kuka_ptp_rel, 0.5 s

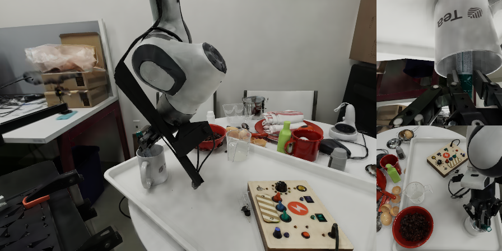R joints -23 37 24 -134 48 144 -151, 414 146 112, -18 65 -73, -96 -26 0, 21. Camera 161 -367 399, 58 71 -38, 75 -65 -7

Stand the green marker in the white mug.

PTP_REL {A1 0.14, A2 -0.15, A3 -0.05, A4 -0.12, A5 -0.01, A6 -0.02, A7 -0.06}
GRIP(38.3)
